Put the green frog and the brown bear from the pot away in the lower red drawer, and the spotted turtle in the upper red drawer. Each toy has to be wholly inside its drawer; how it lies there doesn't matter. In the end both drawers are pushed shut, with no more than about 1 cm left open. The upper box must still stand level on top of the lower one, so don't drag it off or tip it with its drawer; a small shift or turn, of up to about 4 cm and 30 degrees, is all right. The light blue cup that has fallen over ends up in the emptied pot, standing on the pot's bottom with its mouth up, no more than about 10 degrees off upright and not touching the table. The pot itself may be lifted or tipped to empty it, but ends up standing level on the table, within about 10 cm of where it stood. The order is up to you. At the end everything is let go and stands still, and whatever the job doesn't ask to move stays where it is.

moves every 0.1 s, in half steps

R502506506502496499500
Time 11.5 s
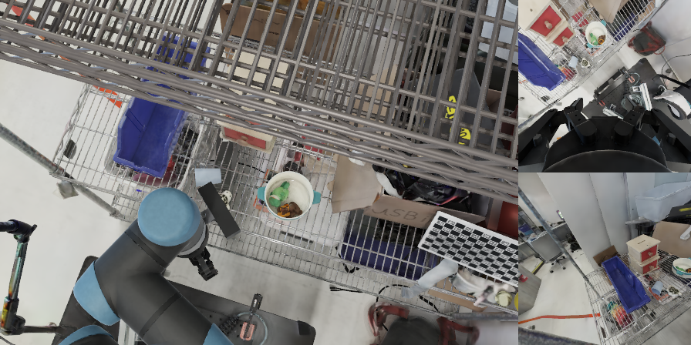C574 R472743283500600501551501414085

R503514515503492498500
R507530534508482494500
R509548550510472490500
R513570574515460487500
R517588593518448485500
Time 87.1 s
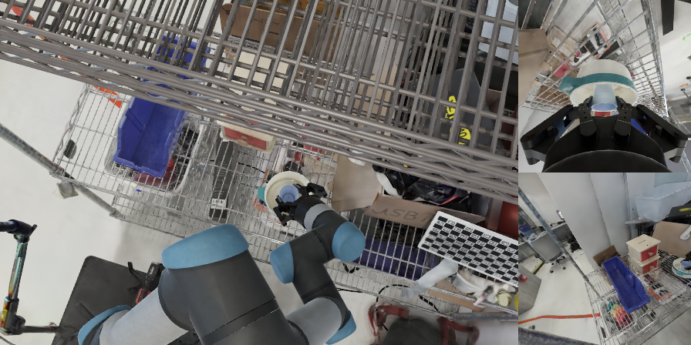C574 R520828327462575554418500442044

R505490494500500500516
R508480490500500500516
R518456477500500500514
R527434466
R535402453
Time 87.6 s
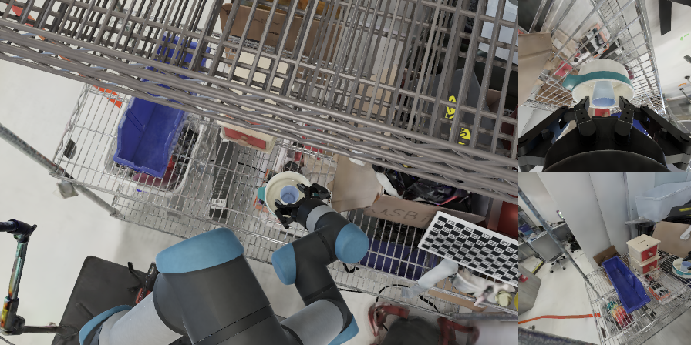C574 R521824325461575554419499442060

R542376446
R539368448
R537368455
R529388465
R525410473
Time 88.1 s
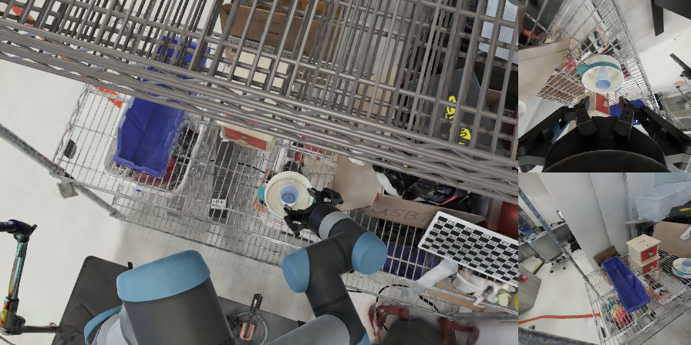C574 R525807318461575554419499442060

R519438482
R515460490
R511476495
R509484496
R509490499
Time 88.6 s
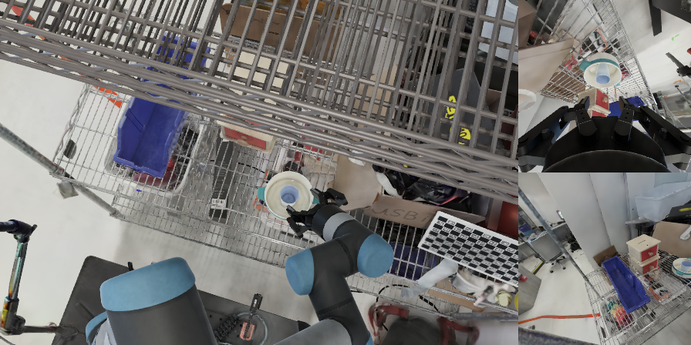C574 R526802317461575554419499442060

R509492499
R507492500
R504494499
R503496500
hold
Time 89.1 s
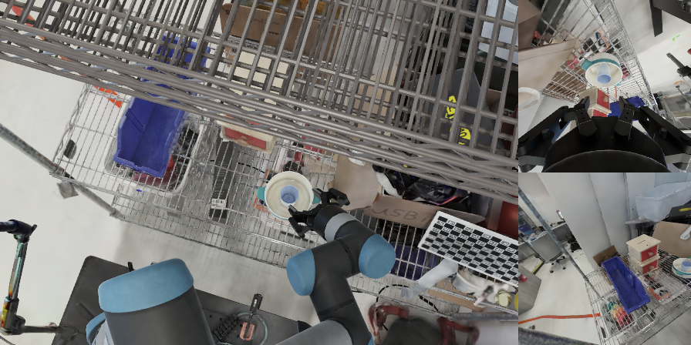C574 R527800316462575554418500442060

hold
hold
hold
hold
hold
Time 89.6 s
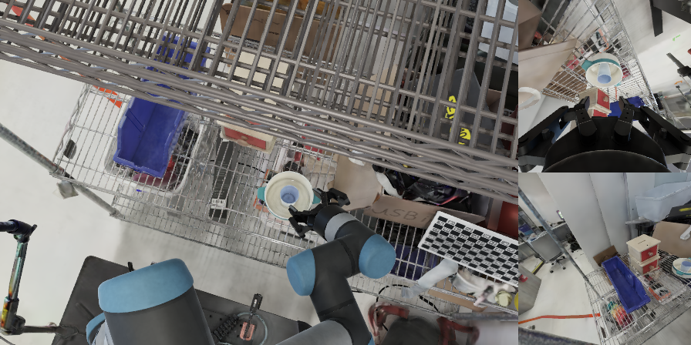C574 R528800317462575554418500442060

hold
hold
hold
hold
hold
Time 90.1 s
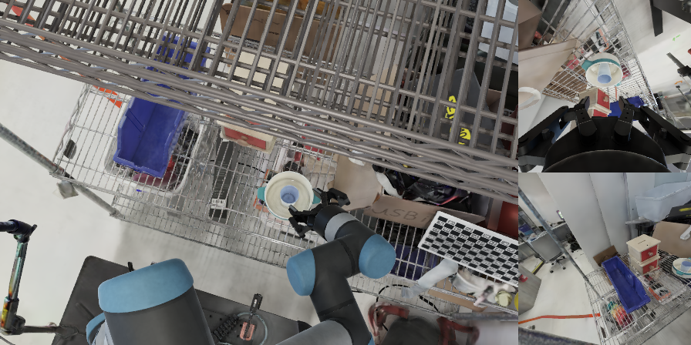C574 R528800317462575554418500442060

hold
hold
hold
hold
hold
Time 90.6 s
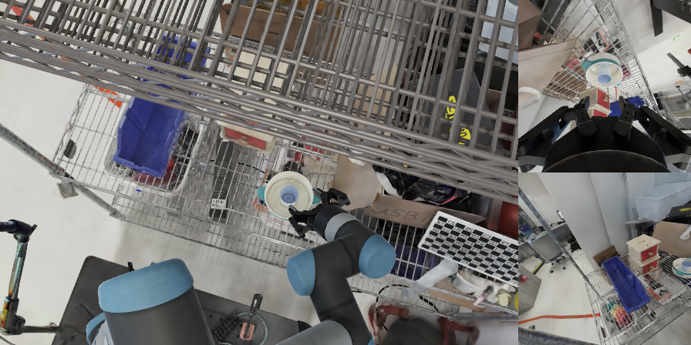C574 R527800317462575554418500442060

done
